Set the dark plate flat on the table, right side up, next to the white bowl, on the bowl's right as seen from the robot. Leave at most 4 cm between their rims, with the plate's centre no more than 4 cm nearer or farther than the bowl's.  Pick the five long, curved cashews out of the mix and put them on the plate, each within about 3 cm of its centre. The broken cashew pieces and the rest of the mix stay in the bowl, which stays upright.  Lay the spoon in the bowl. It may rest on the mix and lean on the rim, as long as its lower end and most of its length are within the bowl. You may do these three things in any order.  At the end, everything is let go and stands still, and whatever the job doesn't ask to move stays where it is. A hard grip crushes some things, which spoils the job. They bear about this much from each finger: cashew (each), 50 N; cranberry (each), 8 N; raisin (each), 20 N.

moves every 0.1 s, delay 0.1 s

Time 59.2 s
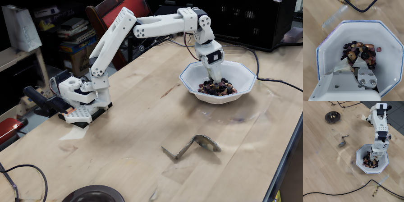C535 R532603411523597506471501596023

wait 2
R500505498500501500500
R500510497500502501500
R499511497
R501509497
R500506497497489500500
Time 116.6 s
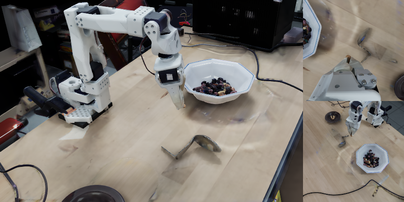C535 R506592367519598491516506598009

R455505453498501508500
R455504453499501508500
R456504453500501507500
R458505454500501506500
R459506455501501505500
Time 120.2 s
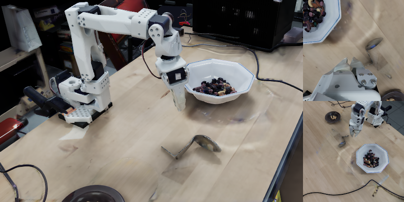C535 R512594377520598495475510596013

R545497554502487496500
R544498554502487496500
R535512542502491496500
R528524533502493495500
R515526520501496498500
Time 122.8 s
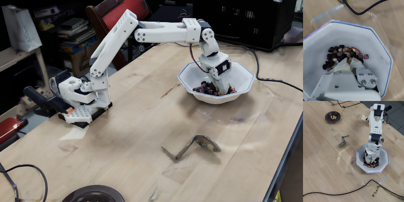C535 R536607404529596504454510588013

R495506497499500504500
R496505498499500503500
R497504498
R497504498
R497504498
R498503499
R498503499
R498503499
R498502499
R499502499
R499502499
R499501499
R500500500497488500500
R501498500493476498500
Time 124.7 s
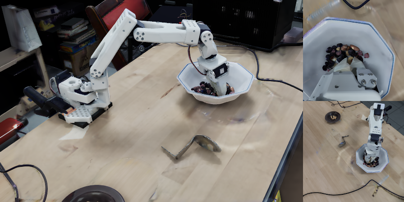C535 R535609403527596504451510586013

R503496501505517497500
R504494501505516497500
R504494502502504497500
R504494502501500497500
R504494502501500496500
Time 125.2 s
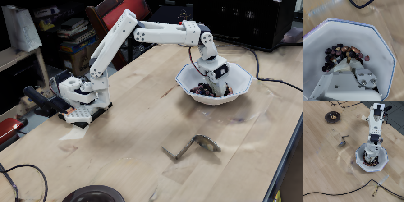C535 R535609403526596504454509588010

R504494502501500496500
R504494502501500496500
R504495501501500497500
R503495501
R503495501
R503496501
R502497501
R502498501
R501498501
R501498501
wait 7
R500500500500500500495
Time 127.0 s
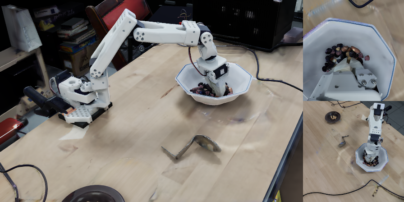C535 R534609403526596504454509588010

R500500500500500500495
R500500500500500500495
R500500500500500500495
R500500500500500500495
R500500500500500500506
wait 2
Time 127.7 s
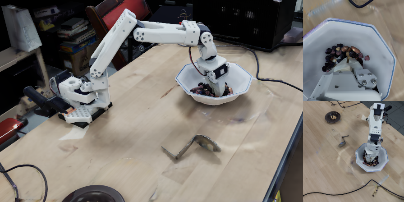C535 R534609403526596504454509589007

hold
R499498500
R497496499500500501500
R498489500
R500484500500500499500
R502479500500500499500
R501475500
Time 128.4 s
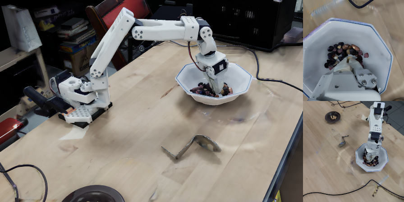C535 R534605403525597503454508588007

R501479501
R501484500
R501492500
hold
hold
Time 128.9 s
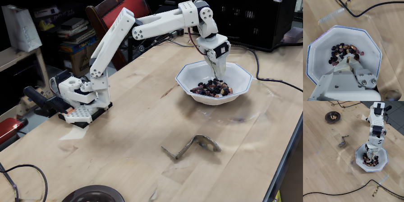C535 R534597403527596504454509588007

hold
hold
R491488488499499499500
R484475475497499497500
R472483456495498498500
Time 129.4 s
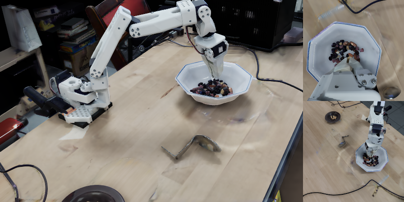C535 R532594401527596503455510589007

R463499447493498501500
R456505441492499504500
R456505442492500504500
R458504443492500504500
R458504443492499505500
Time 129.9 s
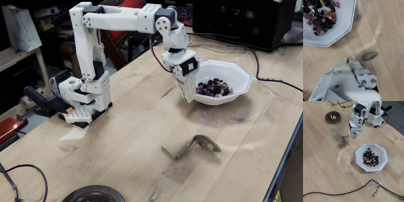C535 R512592373523597492452519586007

R458503441492500506500
R459503441493500506500
R459503442494499507500
R458503444496499507500
R458503445498500507500
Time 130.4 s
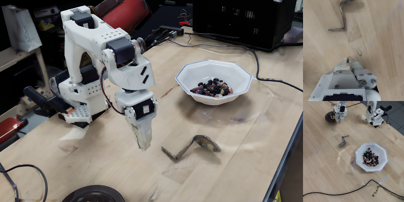C535 R491594342513597481448523583007

R459504445498499506500
R469515456498499504500
R476525467499499503500
R486527482
R493521490
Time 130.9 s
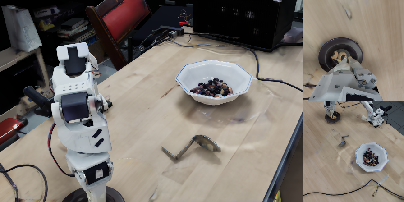C535 R474603321505598482447518583007

R498511495
R497506500
R498502500
hold
hold
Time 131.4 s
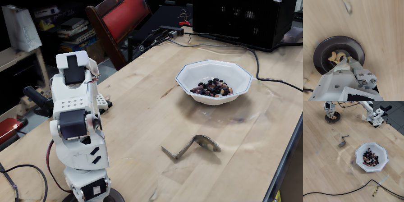C535 R474607320504598482447518583007

hold
hold
hold
hold
hold
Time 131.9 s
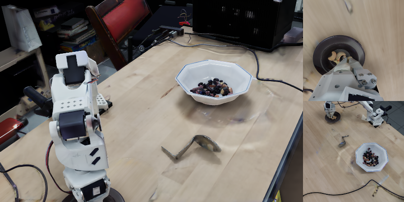C535 R473607320504598482446518582007

hold
R500499500500500500514
R500499500500500500510
R500499500500500500507
hold
hold
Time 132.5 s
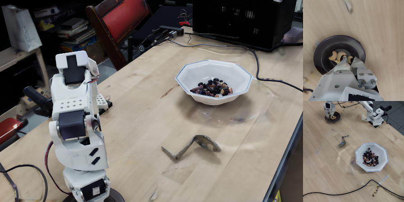C535 R473607320504598482446518582017

hold
R506483506
R513465512499499499500
R528469524497497497500
R541483536497496495500
R546498548500494495500
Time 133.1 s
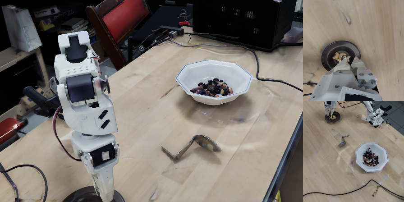C535 R480596326508597478444522580017

R547501552501494494500
R546503552502494493500
R546502550502494492500
R538511543503495494500
R531519536504495496500
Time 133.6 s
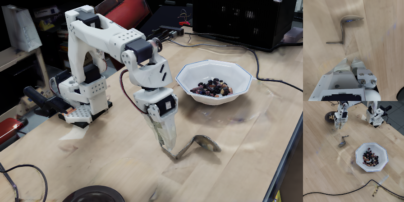C535 R506597353523596481439529574017

R518521523503497499500
R509520512
R503513506
R501506504
R501502502
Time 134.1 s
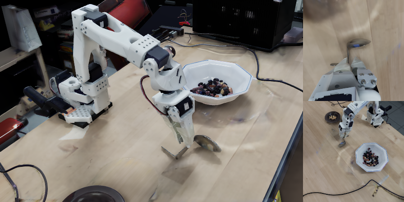C535 R510603358525595483438529572017

R501502502
R501502503
R501502503
R501501502
hold
hold
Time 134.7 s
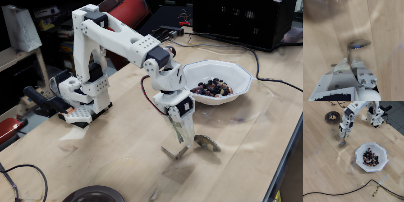C535 R511603359525595484438529573017

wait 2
R501504500
R501507499
R501508499
R500505500
R500506500
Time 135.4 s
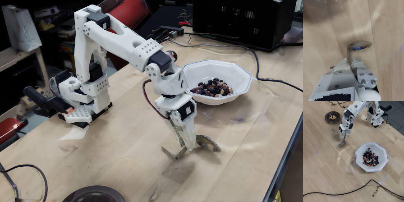C535 R511605358525595484438529573017

R501507500
R500508500
R500505500
R499502500
hold
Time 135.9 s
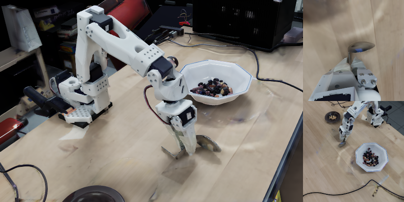C535 R512608358525595484438529573017

R500501500500500499492
R500500500500500499492
R500500500500500500489
R500500500500500500492
hold
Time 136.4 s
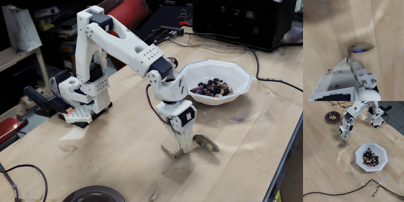C535 R511608358525595484438529573004

hold
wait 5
R501483499499500499498
R501467499
R504455498498500497498
R504452498498500496498
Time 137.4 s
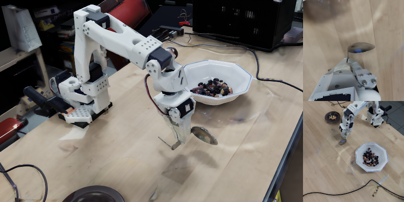C535 R511599359523596485437526573004

R509461514498493497498
R515468528498486497498
R520484542500480499498
R522495547500478498498
R522499550500477499498
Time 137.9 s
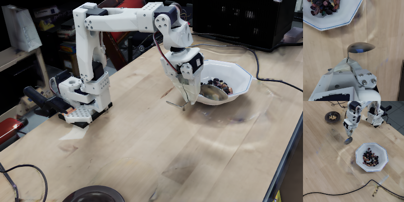C535 R517588372527596491423528558004

R522499549500477499498
R522498549499476499498
R522497550499476499498
R520502544499478499498
R518508539499481498498
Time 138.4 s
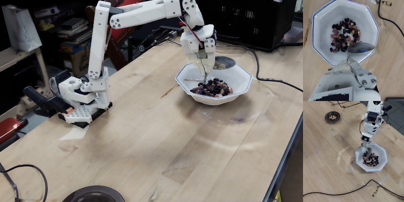C535 R528589397529596502407528523004

R511517522499488498498
R506522509500494496498
R501525501500498499498
R499523500499499501498
R500512500
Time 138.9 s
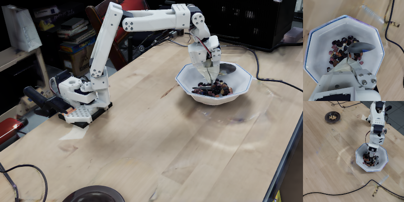C535 R532600405530595505405529511003

R500504500
hold
hold
R500501500499498500522
R500501500499498500522
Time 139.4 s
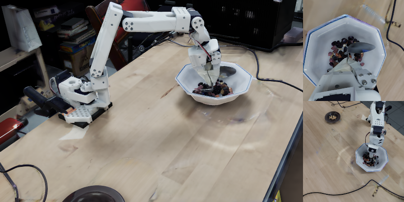C535 R532601405530595505405529510005

R500501500500499500517
hold
hold
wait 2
R496478493500502499500
R492456486500504498500
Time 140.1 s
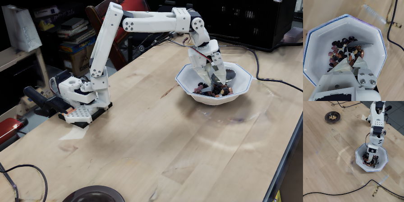C535 R530600405527596504404527509024

R478466467499508496500
R464489448497512497500
R452505442496514502513
R452503443495515501513
R453503444494515501509
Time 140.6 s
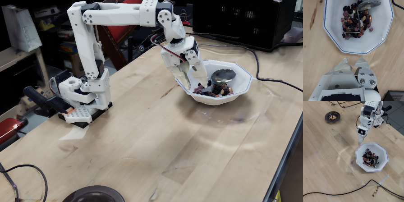C535 R515591385531595495408531522031

R453503444493515502500
R453504445493515504500
R452505445493515506500
R453502444493515506500
R454499443493515505500
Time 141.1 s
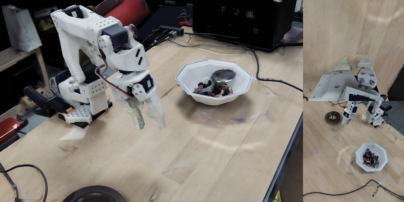C535 R491593356520595477413528540036

R454498443494515505500
R452500445497515505500
R453500445498514504500
R454500446498514503500
R461509456498511502500
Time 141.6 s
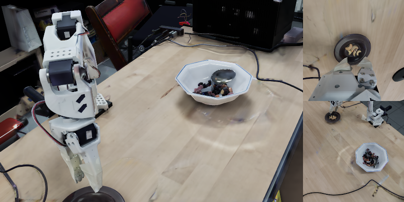C535 R465595325504595469424523561036

R467518463497509501500
R480521478499506501500
R489519489499503500500
R495510496
R496501498
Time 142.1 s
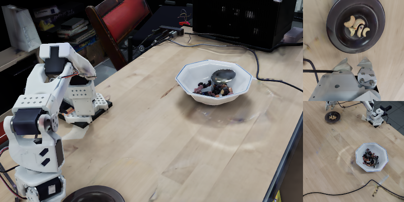C535 R457605315500595468428522566036

R497498499
R497498499
R497498499
R497497498
R498498499
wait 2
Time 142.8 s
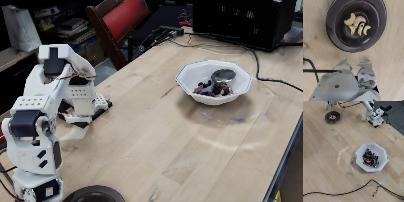C535 R456605315499595467429522567036

hold
R503508501502500499500
R506516502503500499500
R510515507506500499500
R511510511509500499500
R518505515507500498500
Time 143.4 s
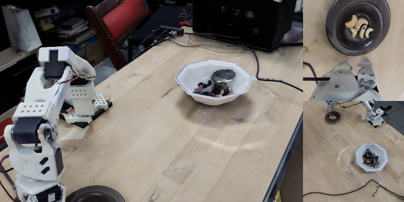C535 R457608316500596471429520567036

R523499518503500498500
R527500523503499497500
R527502525504499497500
R527503526505499498500
R527503527505499498500
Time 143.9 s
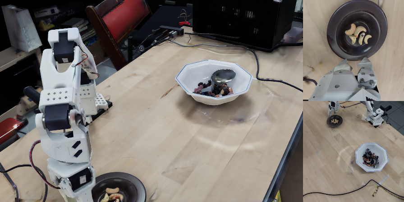C535 R468608325504597477430519569036

R527503527505499498500
R526503528506499498500
R526503527506499499500
R525503527506499499500
R525503529507500500500
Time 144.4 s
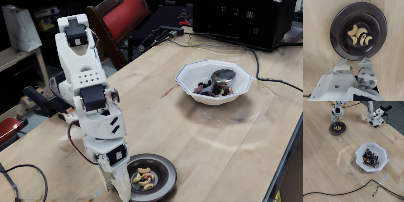C535 R480608337507598483430517569037

R524504531507500501500
R523503530507499501500
R522503529506499501500
R523503528506499502500
R521504526506499502500
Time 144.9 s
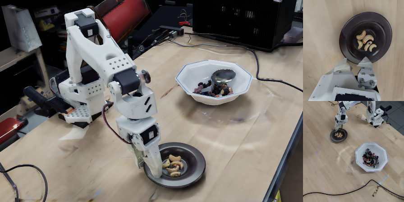C535 R493607349509599490430514570037

R514503518504499502500
R511502514503500502500
R512501514503500502500
R511500513
R509501511
